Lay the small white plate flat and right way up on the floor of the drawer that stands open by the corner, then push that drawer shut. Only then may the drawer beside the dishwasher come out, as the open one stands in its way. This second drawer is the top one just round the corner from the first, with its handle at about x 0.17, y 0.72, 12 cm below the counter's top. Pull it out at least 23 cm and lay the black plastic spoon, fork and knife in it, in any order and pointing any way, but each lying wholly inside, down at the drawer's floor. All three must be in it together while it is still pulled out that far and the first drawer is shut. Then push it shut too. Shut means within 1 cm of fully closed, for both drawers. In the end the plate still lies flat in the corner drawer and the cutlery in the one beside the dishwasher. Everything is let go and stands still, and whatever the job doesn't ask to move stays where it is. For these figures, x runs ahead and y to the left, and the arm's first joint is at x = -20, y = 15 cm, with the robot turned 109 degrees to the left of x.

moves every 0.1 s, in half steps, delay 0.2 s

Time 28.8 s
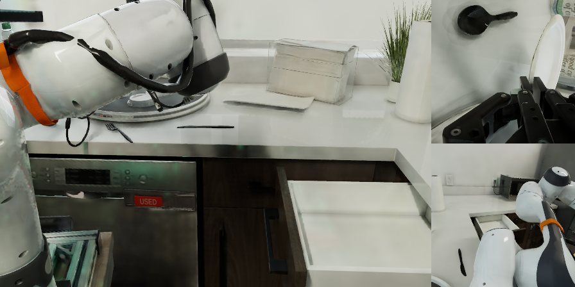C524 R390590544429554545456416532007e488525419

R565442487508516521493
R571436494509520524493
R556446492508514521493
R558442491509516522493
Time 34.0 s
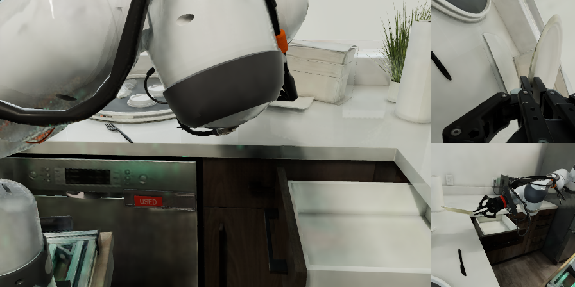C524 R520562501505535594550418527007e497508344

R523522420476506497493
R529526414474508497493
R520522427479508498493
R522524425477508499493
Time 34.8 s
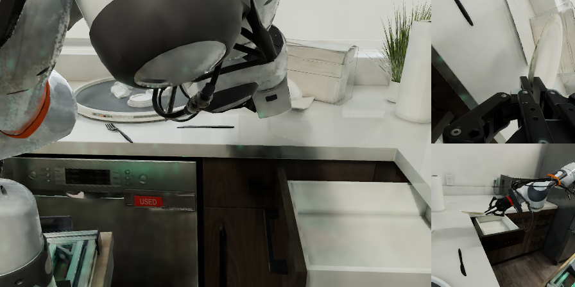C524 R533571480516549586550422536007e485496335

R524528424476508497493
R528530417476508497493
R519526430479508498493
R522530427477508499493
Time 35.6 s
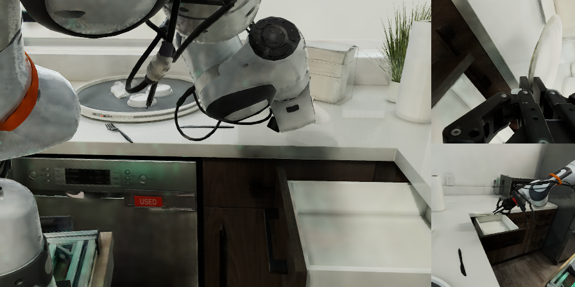C524 R545578460525561575552426543007e476488334

R529534423474506497493
R536538417474506495493
R529530429476506497493
R533530428476506497493
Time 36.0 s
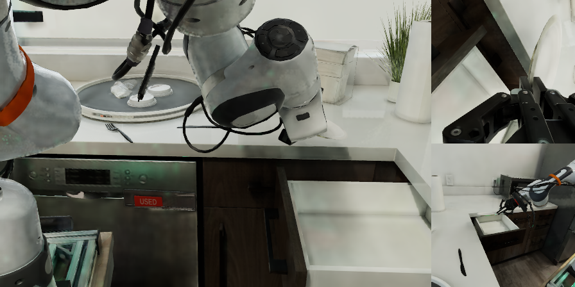C524 R551583450529567568553429546007e472484335

R534530425476506497493
R540534415474506497493
R532528430477504499493
R534530430477504499493
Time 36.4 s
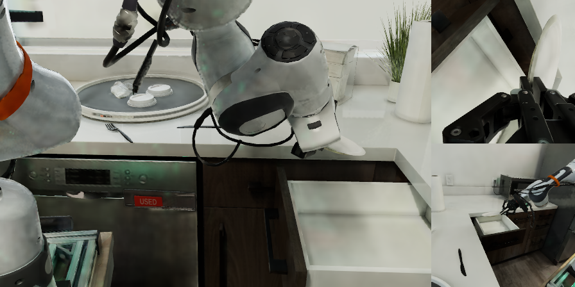C524 R557587440534571561554432549007e470481338

R536532431476504497493
R539538426474506497493
R531530441479504498493
R530542452480504497493
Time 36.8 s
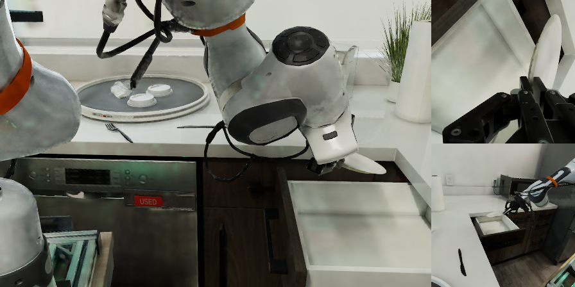C524 R563592429538576553555435553007e470480341

R530554460483504499493
R533570463482504497493
R524554474487502498493
R521560492491500498493
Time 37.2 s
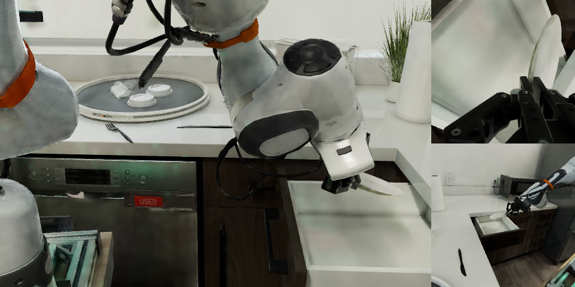C524 R569600421540579546557439556007e473480346

R518570505
R518588513
R513580517
R517586522
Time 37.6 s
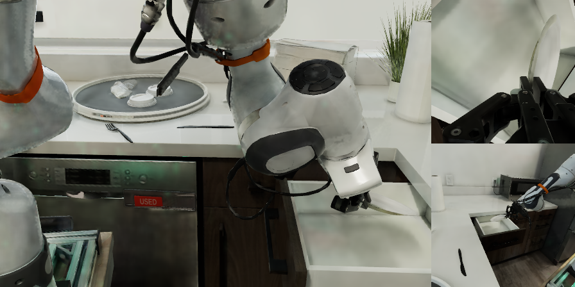C524 R573608419543581541557441558007e479484351

R526590524
R523580522
R531584526
R536586529
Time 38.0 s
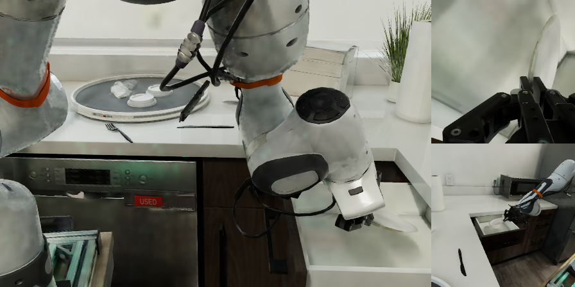C524 R576617421542581541557441558007e487490353

R528570525
R528568525
R526562524
R525560520
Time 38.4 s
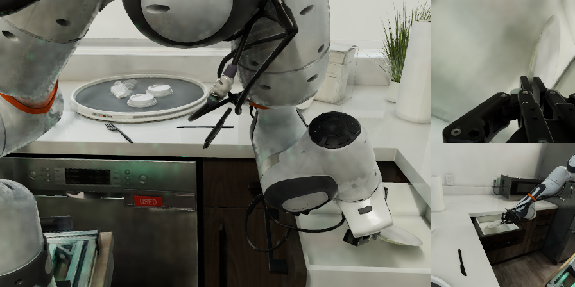C524 R582627423542581541556441558007e495499355

R518552518
R513548517
R509544516
R504540515
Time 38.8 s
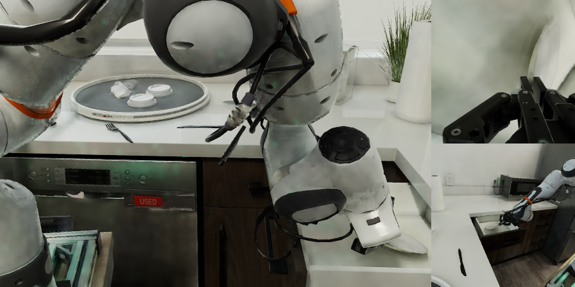C524 R587632425543580542556440557007e498505357

R500540515
R497544511499496504493
R495546510500496506493
R493550510500496506493
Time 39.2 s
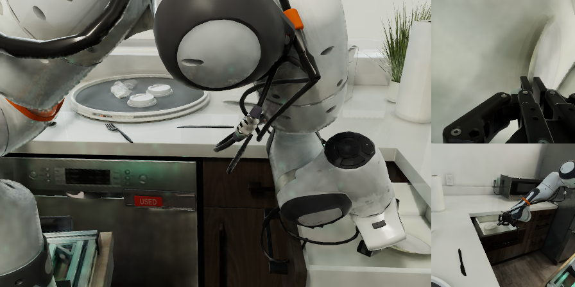C524 R590634426544580542555439557007e500508358

R488548510500496508493
R486546508500496508493
R481542508498496509493
R479540506498496509493
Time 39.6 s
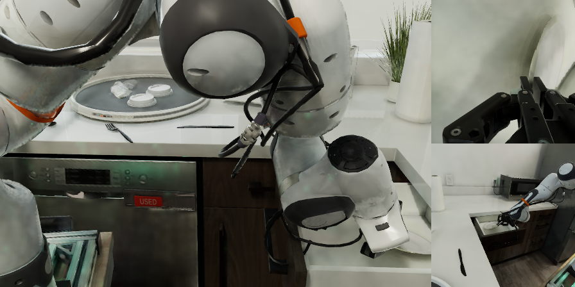C524 R592635427544579542555439557007e501510358

R477538507498496509493
R476538505498496509493
R474538505498496509493
R476536505500496508493
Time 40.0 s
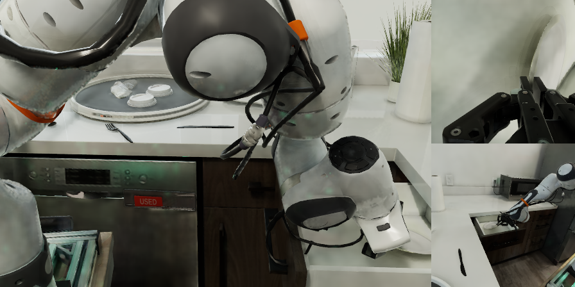C524 R593635427544579542555439557007e502510359

R476532505500496508493
R479528506500496506493
R481522506500496506493
R483516505500496506492
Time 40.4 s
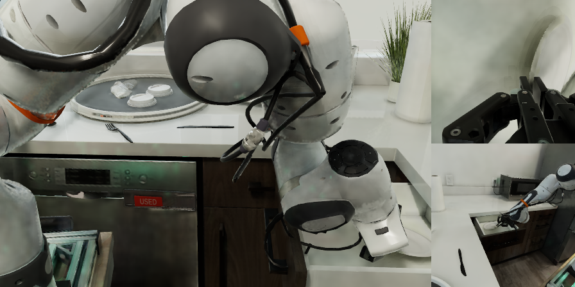C524 R592638427544580542556440557008e502511359

R487510504
R490506503
R490506503
R490504503
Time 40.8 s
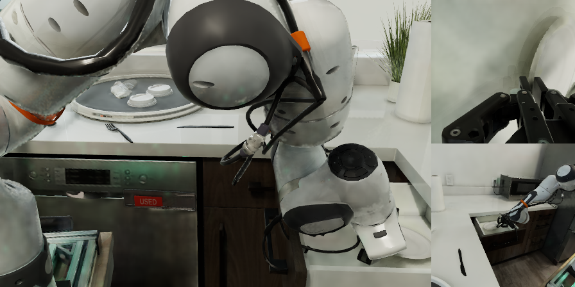C524 R591639427542580542556441558008e502512359

R490504503499498502520
R490504503499498502520
R490504503501498502519
R500494500501500498512
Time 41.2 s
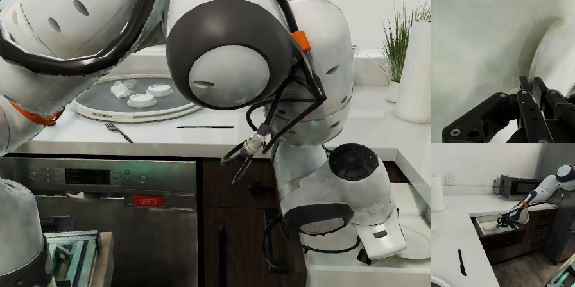C524 R589641427540581542557442558016e502512359

R508486498
R510482497
R510482497
R508482498
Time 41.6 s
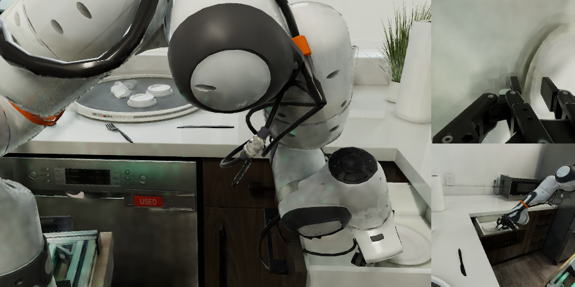C524 R589642428539582542557442559028e503513359

R504486499
R499490498
R498494499
R495498497
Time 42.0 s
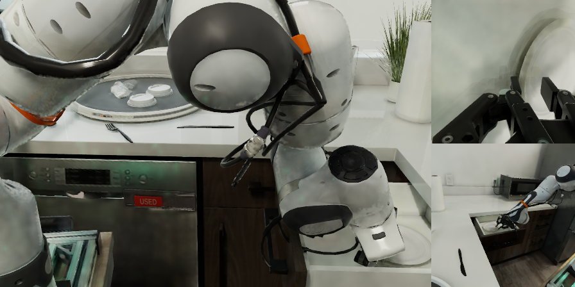C524 R590640428541581542556441558028e503513359

R480488487
R464476477
R449450475
R436428475
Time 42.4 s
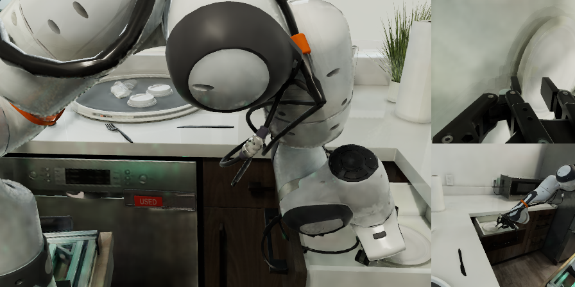C524 R589639427542580543556440557028e501511357

R422398483
R409376489
R390370495495494506500
R376374495492492509500
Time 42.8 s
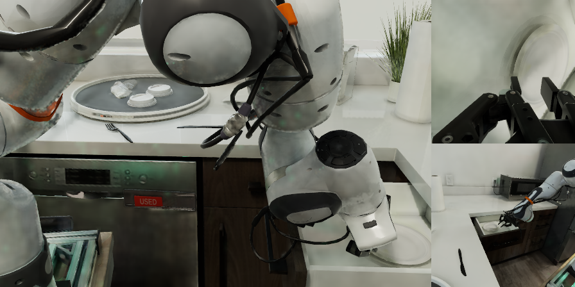C524 R582627425542579544555439558028e495501353

R371410494489486514500
R375440493486482515500
R384464494486480515500
R417478495489484512500
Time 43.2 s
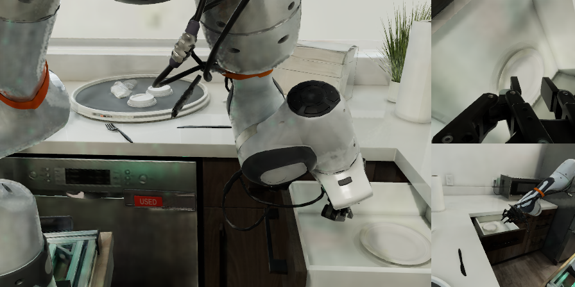C524 R565611427536581546551442563028e482486351

R423488500489482512500
R423494506489478514500
R418494512489474514500
R414494513489470512500
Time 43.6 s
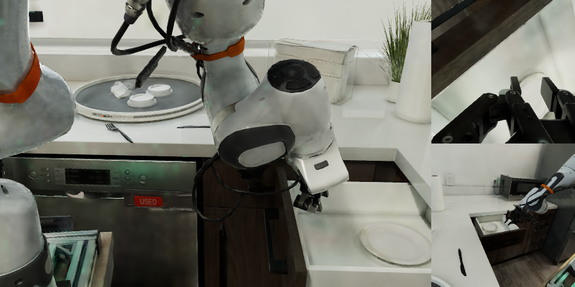C524 R550610428525586545548448571028e473479350

R416494512488468510500
R416494512486468510500
R418500513486468510500
R422504512486468510500
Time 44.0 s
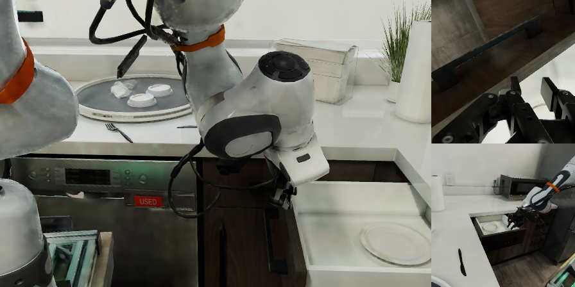C524 R535611431511589544539455580028e468476348

R425506514488468508500
R441526511490472507500
R455546509491476505500
R466564512493480504500
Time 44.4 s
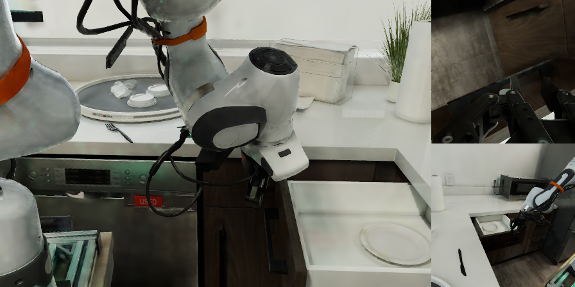C524 R520613433498591540529462588028e466475349

R484550515494484502500
R501556518499490498500
R518566520501494496500
R525582520
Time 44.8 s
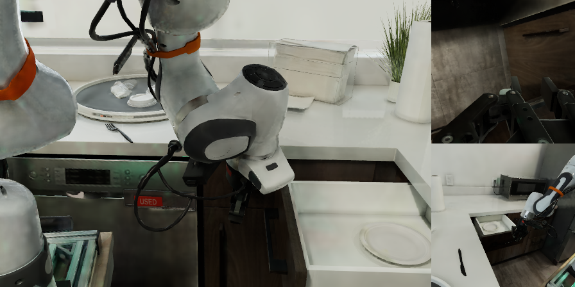C524 R512623432491593535522467592028e471477354

R525568522
R536572525506498498500
R550578523
R558578519
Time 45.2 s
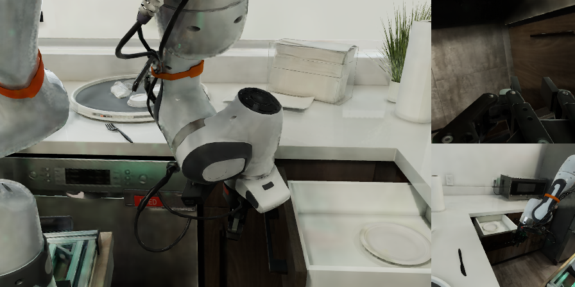C524 R512633432492593534521468592028e480482358

R577562519
R595542518
R591526517
R598518513503500495500
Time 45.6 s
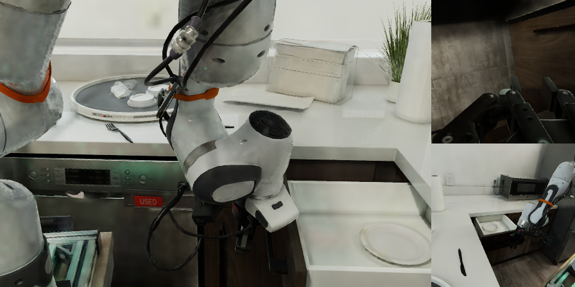C524 R519641432492593536521466592028e487489359

R601514510502498491500
R605514509500498487500
R625512507499500484500
R635510506501502481500
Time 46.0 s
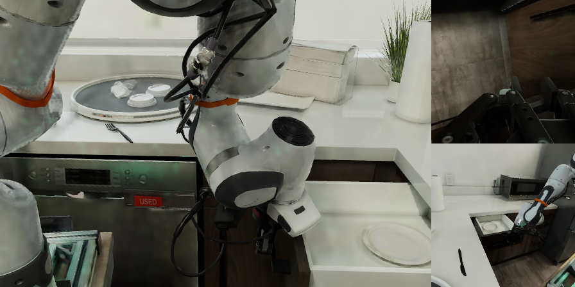C524 R529642433495593537520465592028e490492358

R642510506500502479500
R621510506501502481500
R621510506501502481500
R624510505502502479500
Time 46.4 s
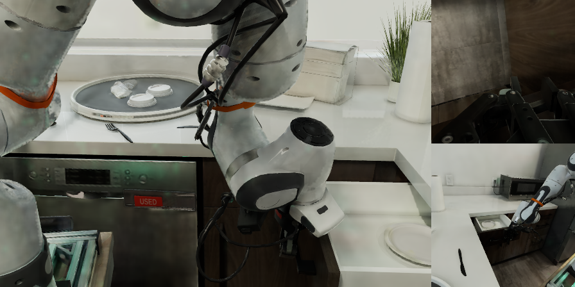C524 R543642432502593537518464592028e492495360

R633510505501502477500
R619510507502502479500
R623508506502502479500
R627508507501502477500
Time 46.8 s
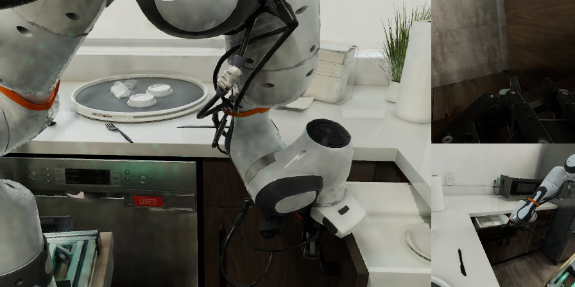C524 R555642431508593537515462591028e495498361

R635508504501502475500
R619508507502502479500
R623508506501502477500
R626506505501502477500
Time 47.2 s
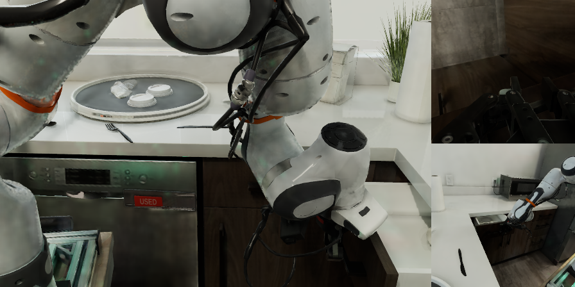C524 R567643431516591537513461591028e497502361

R637506504501502475500
R620506504500502479500
R624506505500502477500
R628506504500502477500
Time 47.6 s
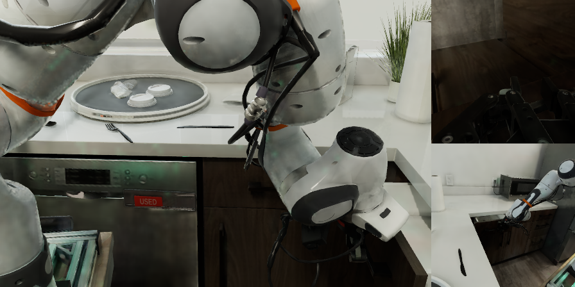C524 R579643430522590538510459591028e500507362

R626506505500502479500
R623506506501502483500
R612506505500502485500
R600506506499502490500
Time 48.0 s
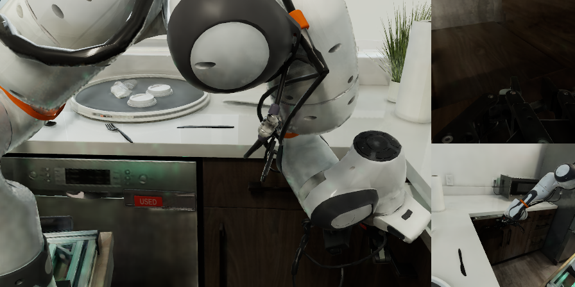C524 R590643430528588538508459591028e502511363

R581506505500500492500
R571506506
R562506507
R556506506
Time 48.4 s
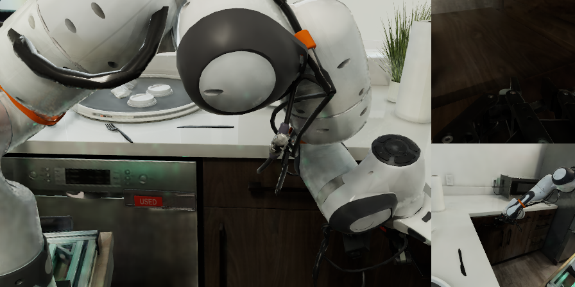C524 R600643429531587538507458590028e504516363

R552506508
R550506508
R550506508
R550506508
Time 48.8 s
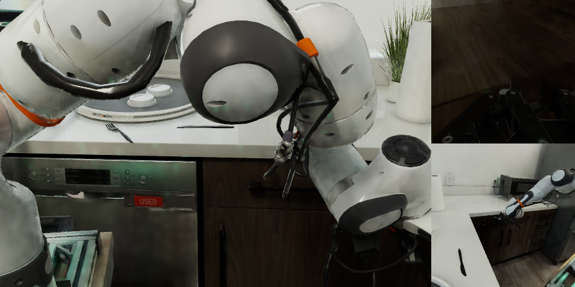C524 R604643429532587538507458590028e505518363

R546506507
R546504507
R545502505500502494500
R545502505500502494500
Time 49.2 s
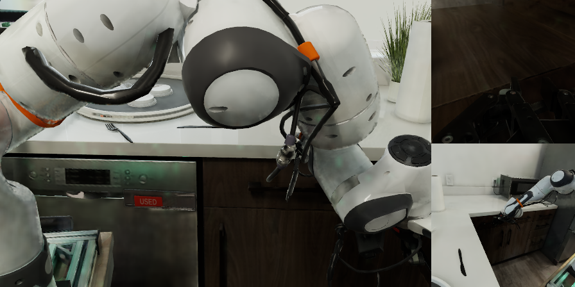C524 R604643429530587538507458591028e505519363

R545502505500502494500
R545502505500502494500
R545502505500502494500
R545500505500502494500
